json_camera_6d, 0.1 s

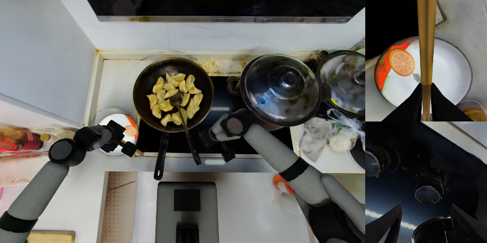R 117 59 675, -5 17 98, -87 47 -13, 57. L -258 72 645, -1 24 97, -52 83 -21, 10. Camera 763, 0 -25 -97
{"right": {"position": [0.117, 0.059, 0.675], "rotation": [0.486, 0.865, -0.123, -0.872, 0.472, -0.127], "gripper": 0.057}, "left": {"position": [-0.258, 0.072, 0.645], "rotation": [0.852, 0.509, -0.123, -0.524, 0.825, -0.212], "gripper": 0.010}}

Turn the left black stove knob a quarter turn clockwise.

{"right": {"position": [0.114, 0.062, 0.691], "rotation": [0.486, 0.865, -0.124, -0.872, 0.471, -0.131], "gripper": 0.058}, "left": {"position": [-0.277, 0.097, 0.641], "rotation": [0.787, 0.602, -0.136, -0.617, 0.763, -0.194], "gripper": 0.005}}
